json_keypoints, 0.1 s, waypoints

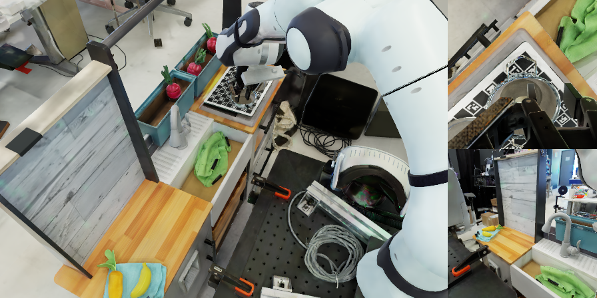R 554 -448 105, 8 6 -99, 64 76 10, 33. Camera 223 340 915, 28 -54 -79, -89 -46 0
{"arm": {"points": [544.1, -455.5, 224.3, 536.8, -468.2, 102.3, 570.4, -428.0, 107.5]}}

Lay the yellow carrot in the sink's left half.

{"arm": {"points": [535.6, -399.7, 231.2, 524.4, -408.2, 109.3, 557.6, -368.7, 114.5]}}
